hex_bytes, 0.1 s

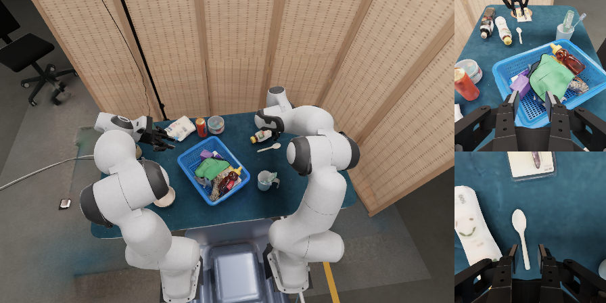R 240 1117 788, 10 99 -8, 13 -9 -99, 26. L -287 968 650, 76 65 9, 12 0 -99, 35. Camera 1248, -2 85 53, 100 2 0

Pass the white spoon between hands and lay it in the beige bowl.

8067EE8BA82B7E47AFB09800800800800800800958
